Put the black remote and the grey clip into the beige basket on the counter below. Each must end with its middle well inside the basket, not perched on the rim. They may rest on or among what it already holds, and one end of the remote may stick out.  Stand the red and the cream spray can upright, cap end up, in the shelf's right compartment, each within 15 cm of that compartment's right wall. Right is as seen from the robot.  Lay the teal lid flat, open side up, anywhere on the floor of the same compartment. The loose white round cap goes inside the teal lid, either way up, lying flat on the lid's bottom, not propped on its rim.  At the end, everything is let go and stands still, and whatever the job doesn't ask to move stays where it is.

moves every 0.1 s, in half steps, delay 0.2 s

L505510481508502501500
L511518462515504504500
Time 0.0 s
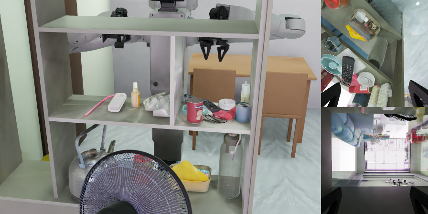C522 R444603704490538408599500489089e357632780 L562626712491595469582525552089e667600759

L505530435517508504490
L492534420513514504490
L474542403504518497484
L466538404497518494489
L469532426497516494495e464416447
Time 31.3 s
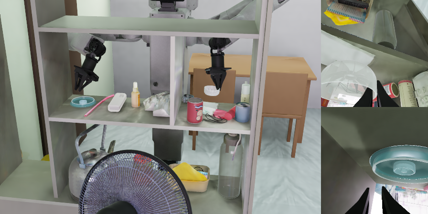C522 R408650680467578447592516465016e353616790 L561650678501592462599506515006e646554746

R568468577495454491514 L411482554499554496495e476484477
R567472569494456489514 L407486552502552498495
R570476563494456489522 L406496550503552495495
R572478560492456489515 L399494545501554496495
R571488558490458487520 L397496539499552496495
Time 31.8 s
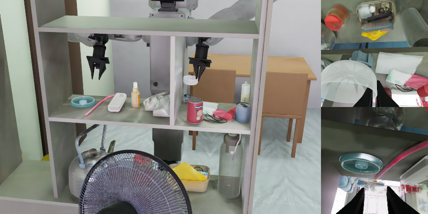C522 R428644697501578437600504506037e352613809 L536643690483592464594504467006e638548741

R569498559490460485514 L394500538501552494495
R570510561490462485520 L404500532501546494495
R572520564492462485514 L415500525501538496495e432486447
R586518560490460487521 L432500520501530496495e447496457
R597518556490458489515 L444502516502524498495
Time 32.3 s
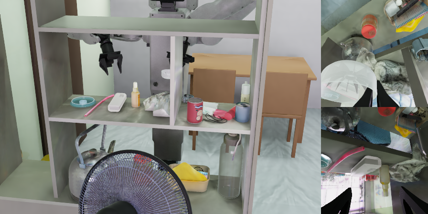C522 R448643711537569437589493545069e353612821 L510641699472592474571501430006e622541729

R610498534493458495508 L473504508500512498495
R617482513498460502500 L492502503
R618464491497464507500e489512316
R620456480497466510500e503512287
R612458476500470512500e515508288
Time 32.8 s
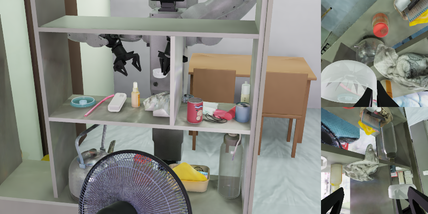C522 R471643719557564448572493569084e353613812 L503641702471593478564502423006e615540724

R609464474502472514500e525504288
R603466473500474512500e532496303
R595468472498478512500e536488321
R581472474497482510500e536482349
R568478478497484510500e535478378
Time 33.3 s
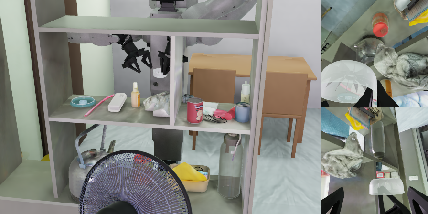C522 R484639714559568456563496577084e354614784 L503641701471593478564502423006e615540724

R543486488499490506500e525482422
R519490495498494502500
hold
R496502499
hold
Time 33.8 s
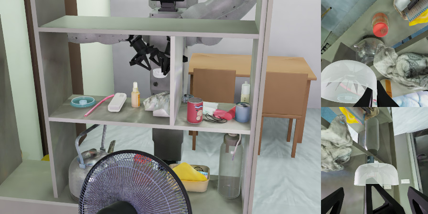C522 R493635712559570459558499582084e359611766 L503641701471593478564501423006e615540724

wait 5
R517504491503498506500
R536510485505496509500
R544512483503494506500
R539516490500494502500e525478448
R521518491e512476474
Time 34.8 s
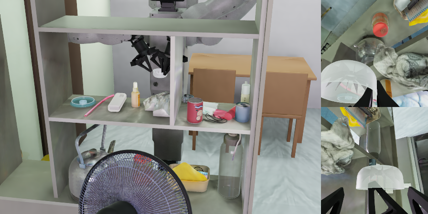C522 R498637709557573462556500583084e361610761 L503641701471593478564501423006e615540724

R514508488
R511498490498498498473
R506502499500498500473
R502502500500500500487
R502502500500500500489
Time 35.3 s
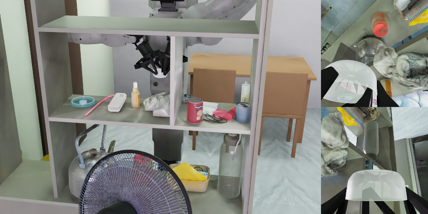C522 R500640707557573462555500583069e364608755 L503641701471593477564501423006e615540724

R502502502502500500489
R502502500500500500489
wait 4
L500500500500500500514
L500500500500502500511
L500500500500500500508
hold
hold
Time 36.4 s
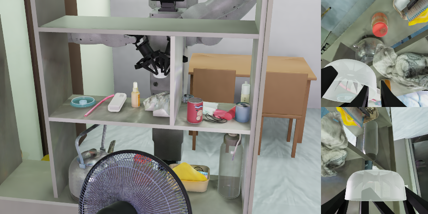C522 R500640708557573462555500583068e364608755 L503641701471593477563501423016e616540724

hold
L502482502
L504464501500498502500
L507440495495494507500
Re500478502 L511428492490488512500
R476502500500504500490e484482531 L526436482484480514500
R453496495498506500490 L537448478480474517500
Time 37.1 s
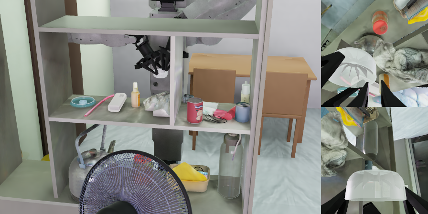C522 R500642708556574463556499583068e363608757 L505632701469591474567502426016e621540730

R422500479498516500490 L567478472480466517500
R405510472500522500490 L586498467478464517500
R389512460500532498490 L604520466480464515507e605592539
R377516449502538498490 L612530465482464513507e607610539
R372518442502542500490 L621540460481460511508e603624541
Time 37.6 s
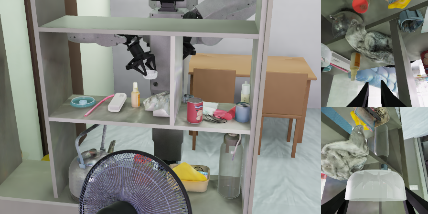C522 R483642703551573455566501575068e357608772 L521627693468580449585500447018e638548742

R372518438500542500490 L633550456481458509505e602640548
R376518443500542498490 L636556450479454507507e594648549
R376520443500542498490 L641562443477450507506e586658550
R375520446502540500490 L636566438477442507508e562632533
R375518446502540500490 L634568432477438507506e539600515
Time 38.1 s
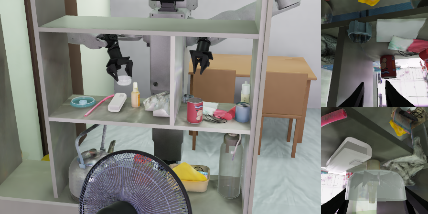C522 R452645687531572438588502547068e353611791 L546637683483571432596497473030e655569748

R383516446500538498490 L600560439485440506508e501532478
R392516451500536498490 L565546446490448503506
R411520460502530498490 L544528443490448501507e441442412
R430522466502524498490 L547536447496440501505e429440399
R450524475502516498490 L539532450498438502500e422446398
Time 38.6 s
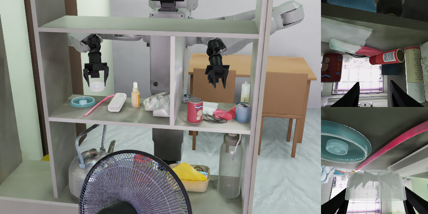C522 R424648674510572431598502517068e352613798 L568646669513559420598502517042e657580745

R463528481502512498490 L532532459502440502500e419450401
R476526485500510498490 L522524469504450501500e425454418
R482526488500508500490 L513516476504462501500e439462440
R491516493 L508508485504476499500
R498510498e502512498 L507502491502482500500
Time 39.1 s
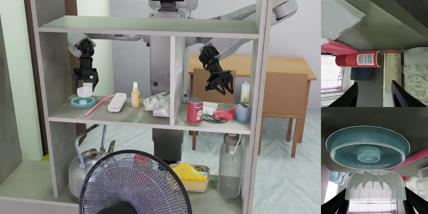C522 R414652669503572430600501506068e352614798 L575651661543561433582503557044e645570729

R500504500e500512500 L505502495502486502500
R500512502 L503500493500490502500e474474490
R501522506 L504504497502494500500e479474493
R501516504
R500496498 L495490495
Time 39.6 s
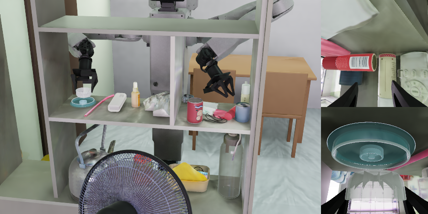C522 R414655670503573431600501506068e352615798 L577653660551563441575502566044e639566725

R499490496 L500498498
hold
hold
hold
R496512499 L505498495500488502500
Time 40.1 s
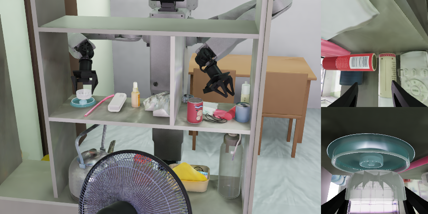C522 R414654669503572431600501506068e352615798 L576652660550562440576502565044e636564723

R492522497500502500490 L509498493502478502500
R492526497 L512498488505466503500
R498526498 L515502490509462505500e454468476
R500520498 L519502489509464505500e455462482
R502516498 L522494487506466501500
R502512498 L519488481502474502500
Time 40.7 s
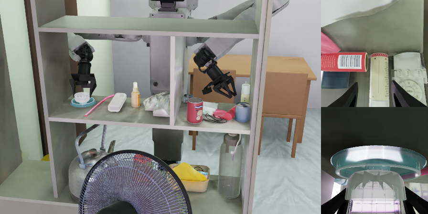C522 R412658668502572430600502504068e352615798 L581653658563567461553500585044e632561720

R502508500 L524500486503476504500e479476497
R504504501 L527506492505482503500e480470503
R502502502 L529502492504488499500
L516492484
R502504502 L519498489
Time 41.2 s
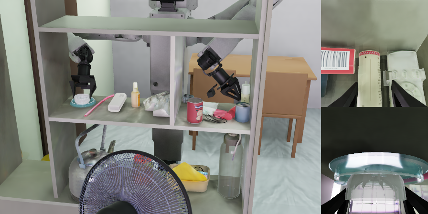C522 R412659668502572430600502504068e352616797 L587652655568569475537498593044e627556719

L514504498e493484505
L506502501e488482504
R500500500 L500500500
L500500500500500500500
hold
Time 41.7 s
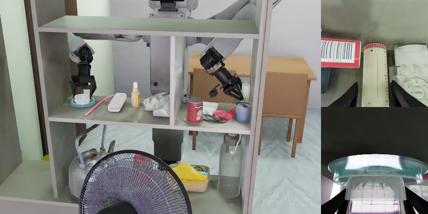C522 R412659668502572431600501504068e352616797 L589651653567569474536499593044e627555720

hold
hold
Le508510499
L502502500500500500495
L504502501500500500495e490488501
L504500499e484480502
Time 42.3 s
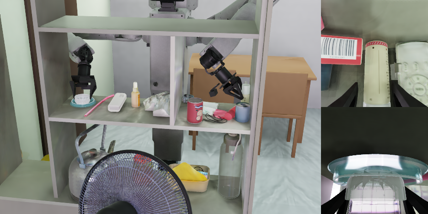C522 R412659668502572431600501504068e352616797 L589651652567569473537500593042e625554720

L504496499
L500494502500498500483
L501496504500498500483
L503500504502500500488e494492503
L500500502502500500488e494492503
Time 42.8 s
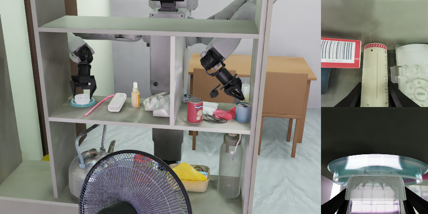C522 R412659668502572431600501505068e352616797 L590652653567569473537500593034e624552720

L503500504500498500488
L500496500
L500498500
hold
hold
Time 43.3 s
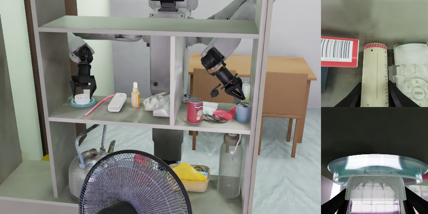C522 R412659668502572431600501504068e352616797 L590652653567569474536500593034e624551721

L485492508500504500490
L472488516500508500490
L459486526498518500490
L454482529496524499490
L447482538494534499490
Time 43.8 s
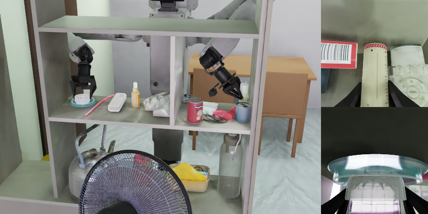C522 R412659668502572431600501504068e352616797 L586651656566569470542499591034e624550722

L443482541494542501490
R500500500500500500514 L443484551494548501490
R500500500500500500511 L443482551494550499490
R503486504500500500508 L445484551494550499490
R505472505 L448486548494550499490
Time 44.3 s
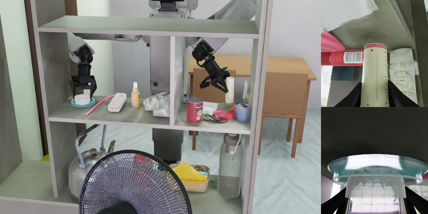C522 R412659668502572431600501504079e352615797 L572647666550566444573503569034e626546728

R518458510498498498500 L450486546494550501490
R528444510496496499500 L452486547496548501490e540506541
R551442517496492499500 L452484543496548501490e543510542
R569442518496488499500 L450486542496550501490
R601446524492480497500 L451484538498550498490
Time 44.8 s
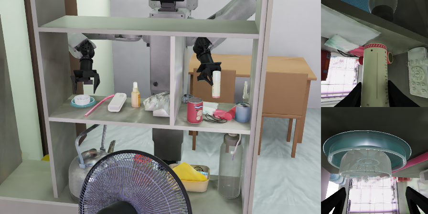C522 R417650670504571430600501507079e352614796 L559644677520563425596504529034e632544737

R621452525489476496500 L448480532500550498490
R628462532489470492500 L449476522502548498490
R625466536489466492500 L449474513504548497490
R600474546486462490492 L447476512506548497490
R581480553484458488492e497510533 L447476510504548497490
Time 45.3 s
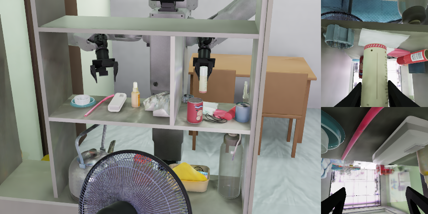C522 R445640677524565428596497529079e353613794 L545641686486565426598501483034e640545747

R553492559484460486490 L447478512502548498490e523516521
R544508566486456486494 L448482518500548498490e520520513
R547516570488456486491 L445486524500548500490
R551508561486458486494 L445486526500548500490
R567504559486458486491 L446484528500548500490
